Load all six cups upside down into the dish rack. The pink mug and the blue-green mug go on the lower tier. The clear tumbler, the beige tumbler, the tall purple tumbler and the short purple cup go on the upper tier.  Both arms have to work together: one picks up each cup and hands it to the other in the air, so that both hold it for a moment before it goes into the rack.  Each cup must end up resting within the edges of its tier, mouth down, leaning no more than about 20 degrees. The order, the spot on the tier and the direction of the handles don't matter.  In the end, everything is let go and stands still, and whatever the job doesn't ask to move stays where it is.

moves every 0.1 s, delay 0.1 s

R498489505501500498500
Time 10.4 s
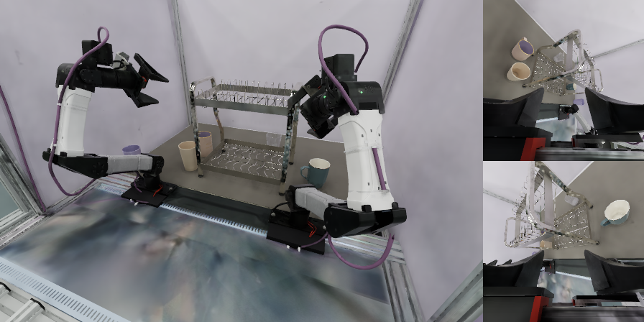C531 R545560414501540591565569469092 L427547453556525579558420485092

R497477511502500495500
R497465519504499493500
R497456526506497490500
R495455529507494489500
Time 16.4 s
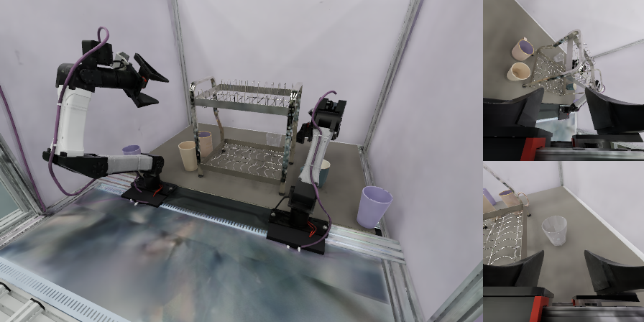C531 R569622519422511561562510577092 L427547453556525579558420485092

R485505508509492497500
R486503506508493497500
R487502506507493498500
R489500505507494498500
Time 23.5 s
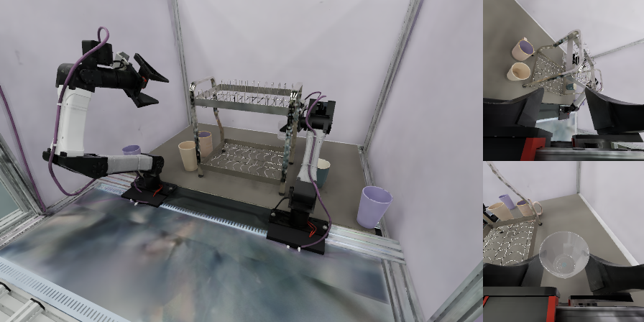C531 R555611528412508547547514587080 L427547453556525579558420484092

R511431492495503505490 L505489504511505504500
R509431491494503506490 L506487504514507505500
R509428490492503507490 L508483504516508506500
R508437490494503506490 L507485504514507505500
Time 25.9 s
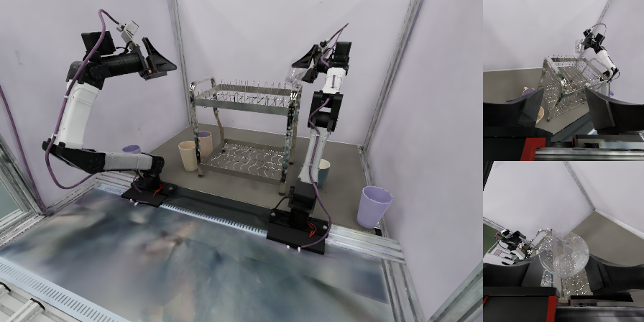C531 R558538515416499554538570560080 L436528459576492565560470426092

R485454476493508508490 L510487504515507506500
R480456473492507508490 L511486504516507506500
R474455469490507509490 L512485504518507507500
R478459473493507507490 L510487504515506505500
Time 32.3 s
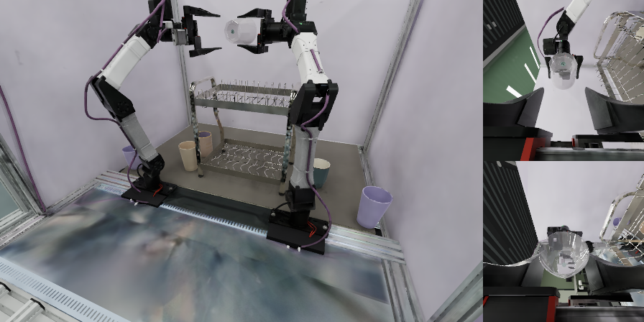C531 R496502475413500549500600500080 L480503467596500473500600500092

hold
L508498498
L517497497
L526495494501501499500
L527492495
L518489496503498497500
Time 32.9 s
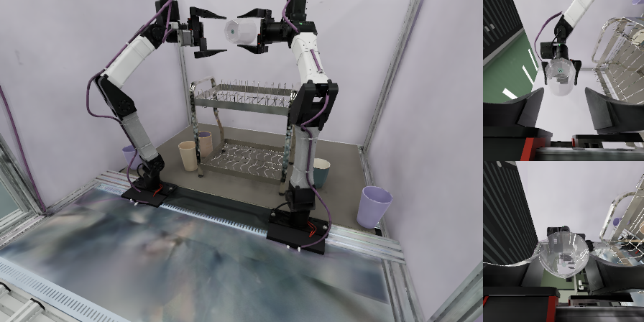C531 R496502475413500549500600500080 L487505465595501469498600497092

L511487494504497496500
L507485493504497496500
L507485491504497496500
L507486493504497496500
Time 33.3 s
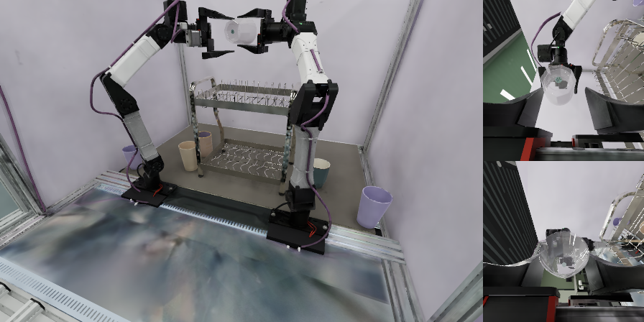C531 R496502475413500549500600500080 L492505463595501469498600497092

L505490497503497497500
L503490497503497497500
L503489497503498496500
L504489494503499496500
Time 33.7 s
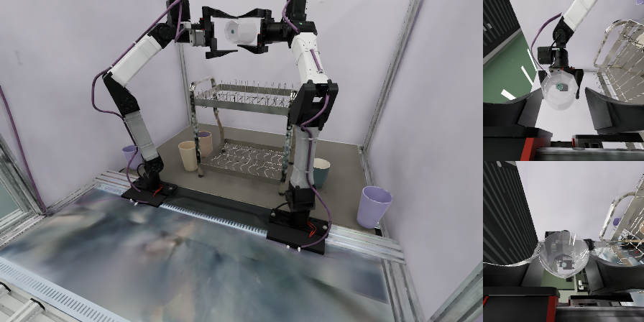C531 R496502475413500549500600500080 L495504461596501471498600498092

L505489494503499497500
L503489496503499497500
L500489498503499497500
L496489499503498497500
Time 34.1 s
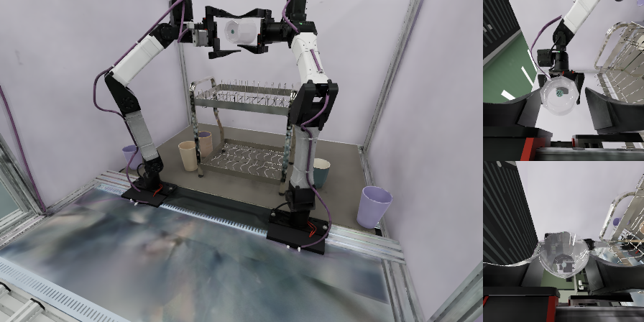C531 R496502475413500549500600499080 L498504460595501470498600498092

L495489498503499497460
L495489497503499497460
R500498499 L495492497502499498460
R500496498 L496495497501500499460
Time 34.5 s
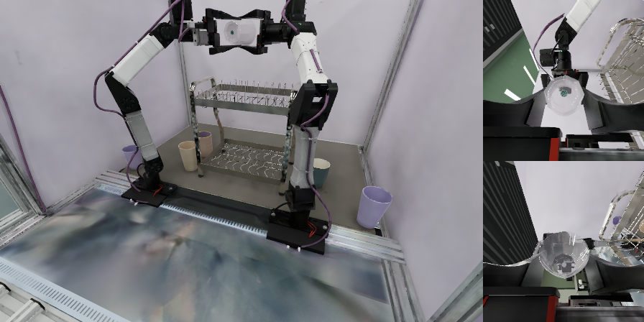C531 R495503475412501548500600498080 L498503461596500472500600499073

R500497498 L496495497501500499460
R501497499 L496496497501500499460
R501497499 L497496498
R501498499 L497496498
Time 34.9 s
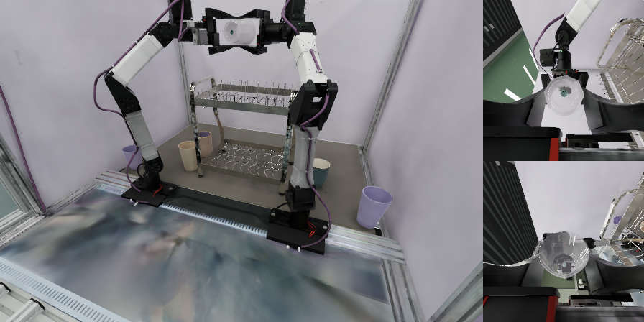C531 R495503474412500548500600498080 L498503460596500472500600499073

R501498499 L497496498
R502498499 L497496498
R502498499 L498497498
R502498499 L498497499
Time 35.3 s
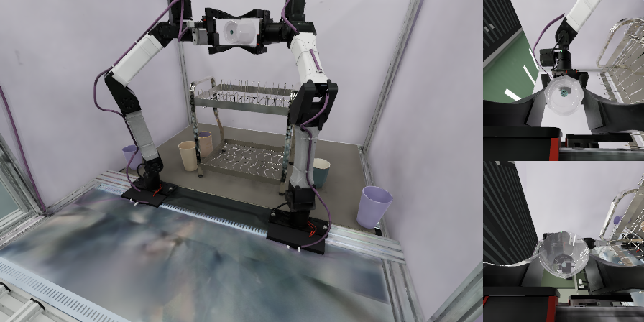C531 R495503474412500548500600499080 L497503460596500472500600500073

R502498499 L498497499
R502498499 L498497499
R502498499 L498497499
R502498499 L498497499
R501498499 L498497499
R502498500 L498497499
R501498499 L498497499
R501499500 L498497499
R501499500 L498497499
L498497499
R501499500500500500514 L498498499
